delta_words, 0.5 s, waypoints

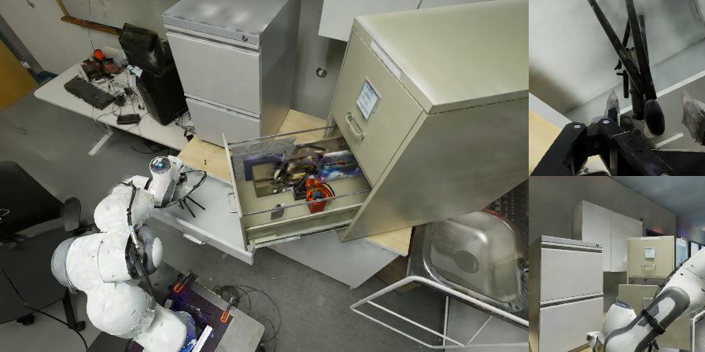R -431 1052 667, -19 92 35, -88 -1 -47, 57. Camera 1116, 0 82 57, 100 0 0

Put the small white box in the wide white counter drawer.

R right 100 up 187 near 41 tipnear 6 cw 21 tipleft 2 open 1
